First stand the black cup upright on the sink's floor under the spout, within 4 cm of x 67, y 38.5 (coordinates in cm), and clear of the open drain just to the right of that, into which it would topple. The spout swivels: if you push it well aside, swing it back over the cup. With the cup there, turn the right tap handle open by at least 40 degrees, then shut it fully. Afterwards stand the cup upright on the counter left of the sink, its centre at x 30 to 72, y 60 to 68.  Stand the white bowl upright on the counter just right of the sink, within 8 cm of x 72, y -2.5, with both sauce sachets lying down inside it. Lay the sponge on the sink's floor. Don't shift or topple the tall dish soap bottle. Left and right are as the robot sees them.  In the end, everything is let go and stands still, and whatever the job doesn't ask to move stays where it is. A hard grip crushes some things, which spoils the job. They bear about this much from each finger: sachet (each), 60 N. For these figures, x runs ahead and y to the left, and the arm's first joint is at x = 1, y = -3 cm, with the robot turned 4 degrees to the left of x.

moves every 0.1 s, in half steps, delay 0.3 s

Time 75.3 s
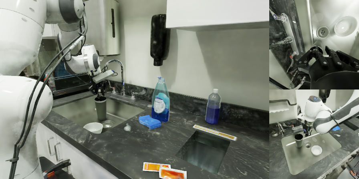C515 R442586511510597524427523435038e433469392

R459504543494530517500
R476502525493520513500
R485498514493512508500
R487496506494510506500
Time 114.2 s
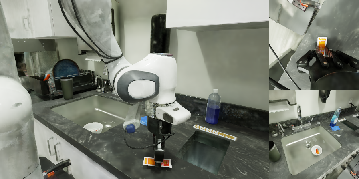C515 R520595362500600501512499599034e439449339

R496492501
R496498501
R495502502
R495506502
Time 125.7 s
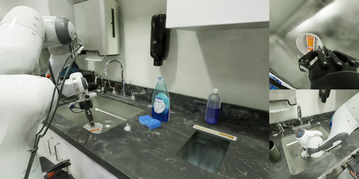C515 R431628486528595484461527588015e418488407

R496496494499502502493
R495488496499502502493
R495468496
R496450494
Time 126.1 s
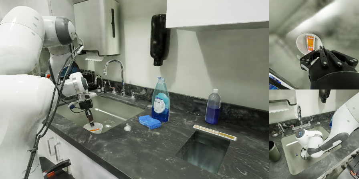C515 R431629486528595484460527588007e418488407

R496442494
R497438490
R499448485
R498460480
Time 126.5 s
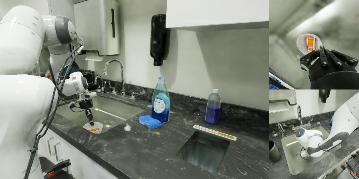C515 R431627487527595484460526588006e418487407

R498472476
R498478476
R498478476
R499476478
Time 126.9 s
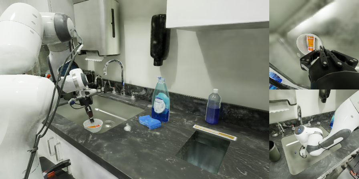C515 R431623489527595486460524588006e418485406

R498478480
R498482487
R499488491
R499496496
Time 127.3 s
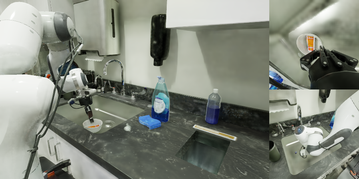C515 R431622487527595484460526588006e418484405

hold
R501506503
R501506504
R501504504
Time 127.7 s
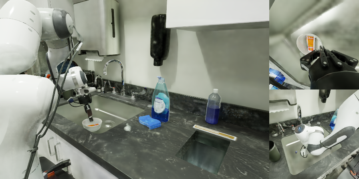C515 R430619485527595483461527588006e418482404

R501504504
R501504504
R501504504
R501504504
R501504504
R501504504
R501504504
R501504504
R500504506
R500502506
R500502506
R500500506
R500500506
R501500504
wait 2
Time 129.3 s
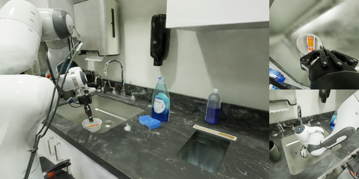C515 R430620485527595483461527588006e418482404

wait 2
R513492500500494500494
R523486502500488500494
R554464502500470500494
R582444504500454500494
R608420500501440498494
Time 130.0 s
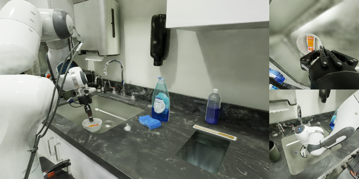C515 R431620486527595484460526588006e418482404

R620406492501432498494
R619396483501432496494
R612392476501436496494
R607392472499436496494
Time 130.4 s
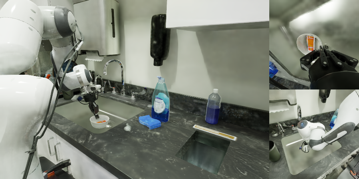C515 R442615490529595490444525579006e422480402

R602392470499434496494
R607404468499432496494
R612416466499432496494
R618432461499436497494
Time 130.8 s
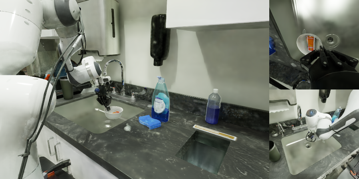C515 R460601491531595500423525559006e429472395

R621446458500440500494
R619460457499444502494
R617468459501448503494
R610476460501452504494
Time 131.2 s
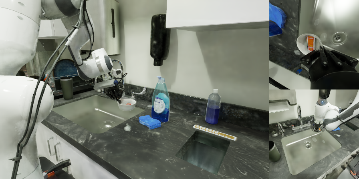C515 R480590490531595510409526533006e436466387

R604480465501456503494
R580494471501464503494
R561510479501470503494
R532522488501480503494
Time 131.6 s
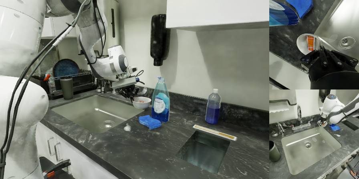C515 R501587485527595517404525512006e445465382

R514532496504486501494
R502530501504490501494
R495526502504492501494
R493514502502494501494
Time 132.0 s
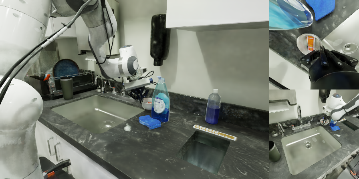C515 R512588480524595519403524500006e451465380

R494506500
R492506499
R492506499
R492506499
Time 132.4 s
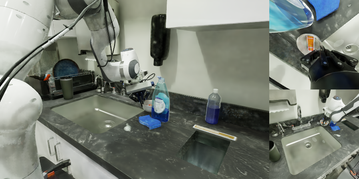C515 R513591480523595520403524499006e452467381

R492506499
R492506499
R492506497
R495506496
R496506494
R496506494
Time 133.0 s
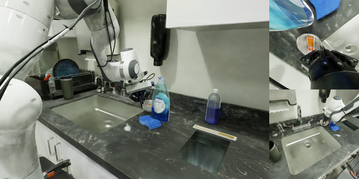C515 R513591481523595521403524498006e452467381

R496506494
R496506494
R496504494499500502526
R496504494499500502526
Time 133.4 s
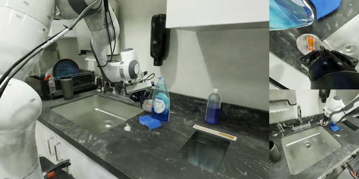C515 R513591481523595522403524497006e453467381

R496504494500500500525
R500496500500500500516
R502476501501500498507
R500460500
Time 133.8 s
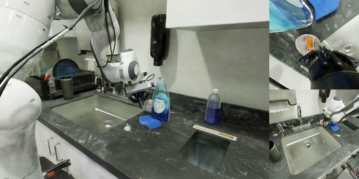C515 R512592480522595521403523497020e453467381

R490434486
R480412472
R465416437502500501500
R456426408501498503500
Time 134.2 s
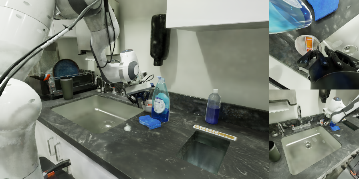C515 R512592480522595521403523497032e452466380

R448442378501496504500
R446450360502494505500
R451458351505494504500
R458462345508492503500
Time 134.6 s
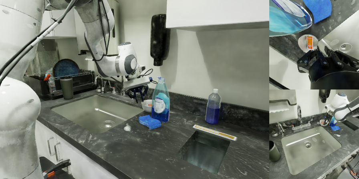C515 R508583475521595523403523496032e448460373

R473472344509492505540
R487482345513492507540
R513498356516492510540
R536510369518492510540
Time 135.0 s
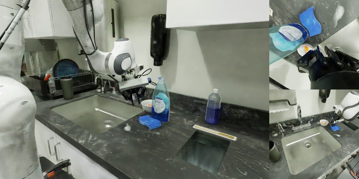C515 R503579456516595526402518494033e440453360

R563522389516494510537
R578532411515492512528
R590534449520484516519
R603536484525476519511
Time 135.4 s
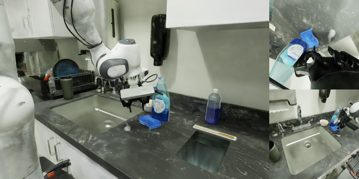C515 R505581434509594533401513493064e435449352

R598526516524474517500
R589520536521476512500
R560512540513484507500
R535504538509490505500
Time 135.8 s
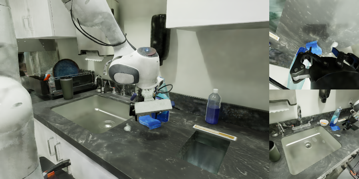C515 R516587421500591542401506487088e441451352

R518496532505494504500
R512490526506496502500
R512488521
R510488520
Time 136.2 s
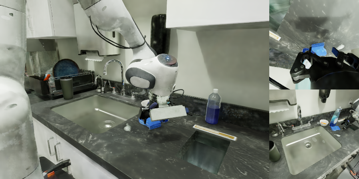C515 R524590423494588546402503481088e449454356

R509490516
R507494511
R503500503
hold
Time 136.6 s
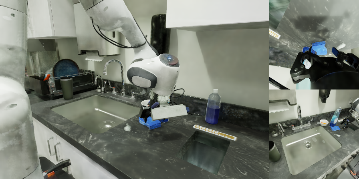C515 R524589425493588548402503479088e450454357

hold
hold
hold
hold
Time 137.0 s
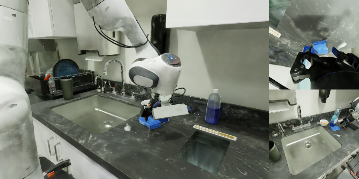C515 R525589426492587549402503479088e450455357

hold
hold
hold
R502506505
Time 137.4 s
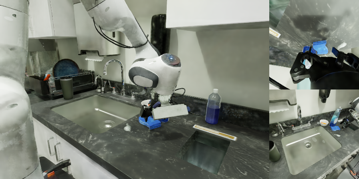C515 R525589426492587548402503479088e451455358

R504514512497500501500
R506526519
R508536526497498503500
R507542528
R507546528495500502500
R505542523
R503536520
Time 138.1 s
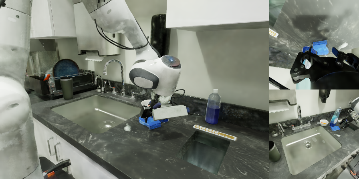C515 R525591428491587548402502478088e452456360

R505530517497502501500
R504526512
R506518508
R506512506
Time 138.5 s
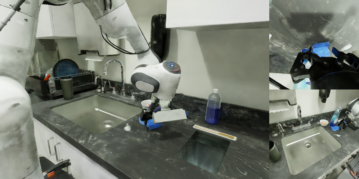C515 R524597431489588547403500477088e455459363

R506506506
R506504506
R505504504
R503504503
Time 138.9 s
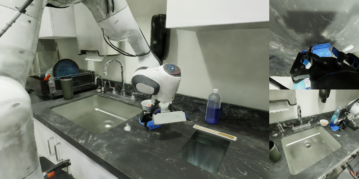C515 R524599431488588546403498478088e457460365

R503504503
R504504501
R503502499
hold
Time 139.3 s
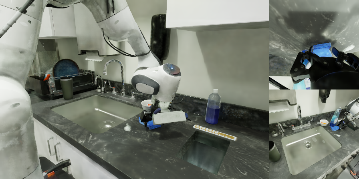C515 R525599432489588546403499478088e457460365

hold
hold
hold
hold
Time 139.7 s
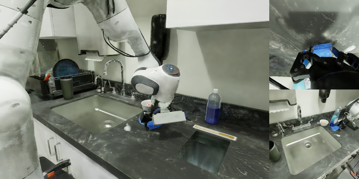C515 R525599432489588546402500478088e457460365

hold
R499500502500500500460
R499500502500500500460
R500500500500500500460
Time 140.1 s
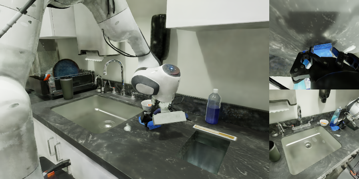C515 R525599432490588546402500478088e457460365

R500500500500500500460
R500500500500500500460
R498502499500500500460
R495496496499500502460
